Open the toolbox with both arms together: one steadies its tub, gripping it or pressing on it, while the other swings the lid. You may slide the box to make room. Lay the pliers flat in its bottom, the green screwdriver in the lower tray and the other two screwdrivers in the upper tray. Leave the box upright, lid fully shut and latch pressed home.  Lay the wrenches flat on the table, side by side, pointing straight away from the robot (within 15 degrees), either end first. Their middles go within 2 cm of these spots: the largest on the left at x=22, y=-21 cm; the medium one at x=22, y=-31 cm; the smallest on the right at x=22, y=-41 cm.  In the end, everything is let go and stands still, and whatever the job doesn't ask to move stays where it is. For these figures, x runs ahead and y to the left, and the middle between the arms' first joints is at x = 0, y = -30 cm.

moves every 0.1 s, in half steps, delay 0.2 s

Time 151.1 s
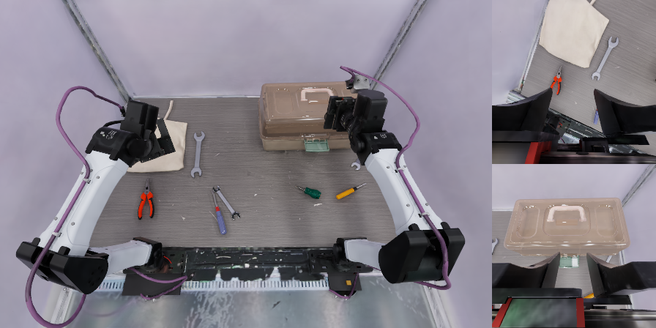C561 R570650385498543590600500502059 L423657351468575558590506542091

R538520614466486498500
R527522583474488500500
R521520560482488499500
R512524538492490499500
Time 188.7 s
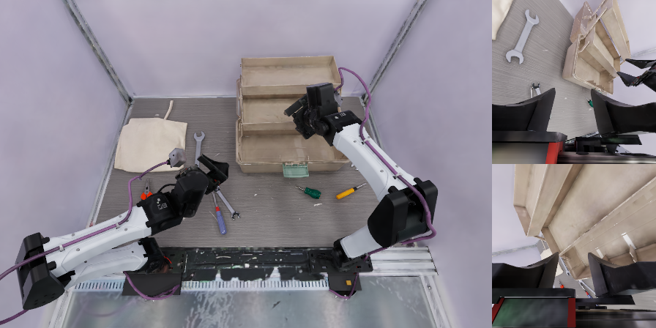C561 R538663385490566574567560455065 L471670343516540590574435516080

R521520396490410462500 L375500461464538569500
R523520398495410469500 L379494460464542559500
R520518400498408473500 L385490457465546551500
R520516402502408478500 L393486458469550543500
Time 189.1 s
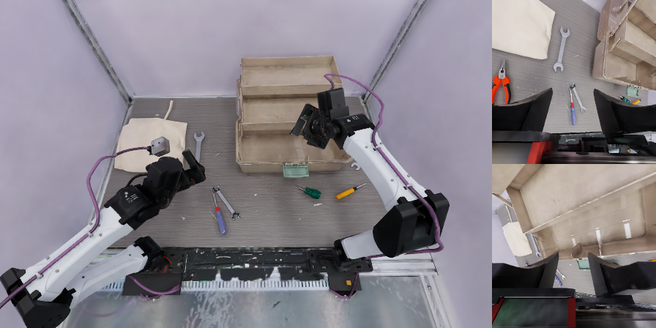C561 R544668371482577561591537480065 L448670341505557582593468517090

R517512406505408483500 L401482461472554536500
R515516411508408489500 L414480466477556527500
R514520413509408495500 L426476470483556519500
R513524423514412500500 L451476478490554513500
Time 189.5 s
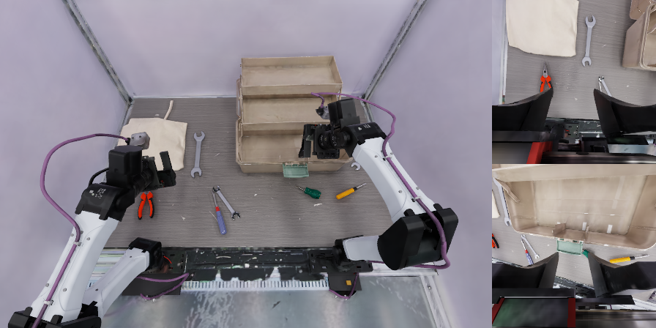C561 R550674356473584547596523515065 L426668337499570572599492510090

R511526433517414505500 L468480487493550507500
R507528444520416511500 L495482495498542502500
R503528456524420514500 L510480500502530498500
R501534468529424519500 L519480505507522497500
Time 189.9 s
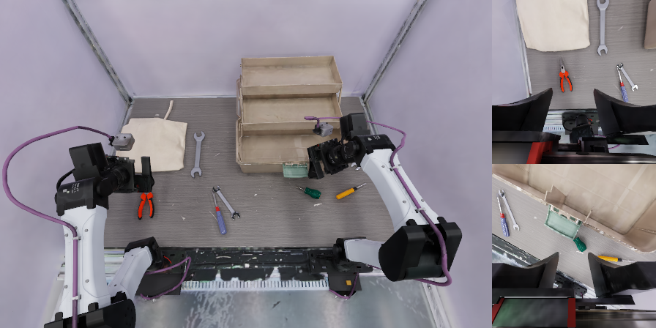C561 R556682344462586533585519549065 L412667333503576565600501495090

R498538475533428524500 L519478507507514495500
R498538488538434527500 L517476509507508493500
R496540499542438529500 L515478509507506493500
R493542505545444532500 L515476509507504493500
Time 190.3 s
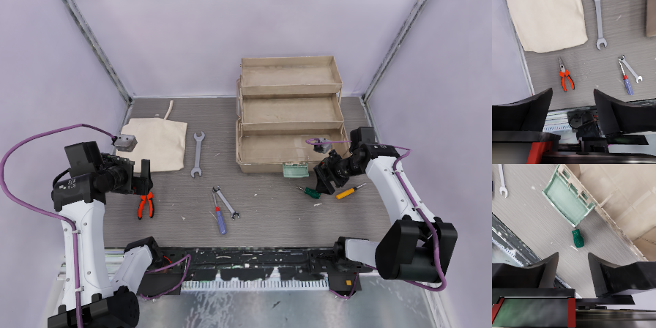C561 R561691337451584524565518573065 L412668332508578563599502485090

R494542513547450532500 L513476508507504493500
R491526519550460530500 L513476508507502493500
R488512526548468526500 L513476508507502493500
R481496527541478523500 L513476510507502493500
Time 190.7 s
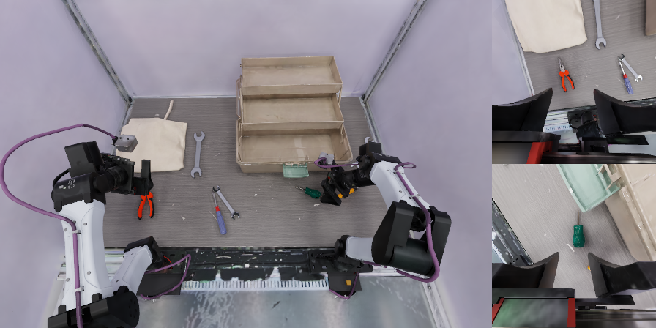C561 R565701334439577519545515588065 L413668332508578562599502484090

R480486525531486519500 L513476510507502493500
R478480523521492518500 L513476510507502493500
R479480519516496517500 L513476510507502493500
R479480517513498518500 L513476510507502493500
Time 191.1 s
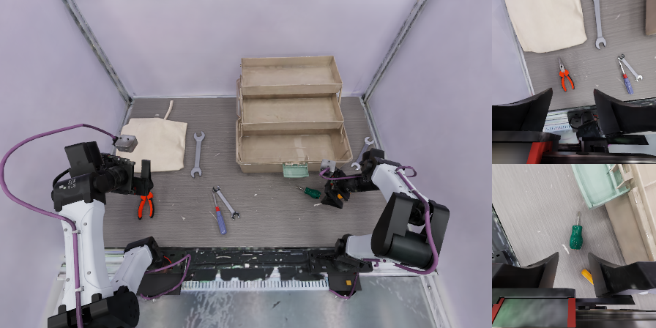C561 R565704335434572521535505594065 L413668332508578562599502484090

R479480515511500518500 L511480508507502493500
R479480515511500518500 L509488506505500495500
R481480515511502518500 L506498503
R481480515509502518500 L504498501
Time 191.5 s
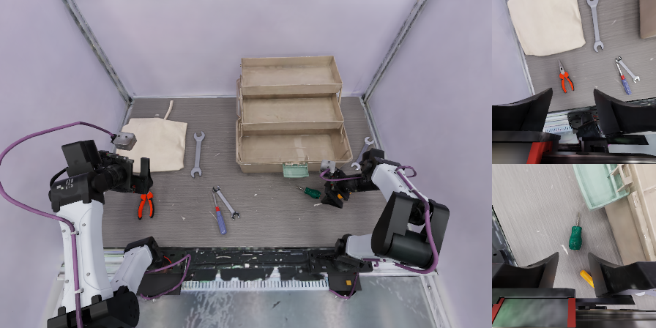C561 R565704335433571521533503594065 L413665333510576565599502483090

R481480515509502518500
R481480515510502516500
R481480515510502516500
R481480515510502516500
R481480515510502516500
R481480515510502516500
R481480515510502516500
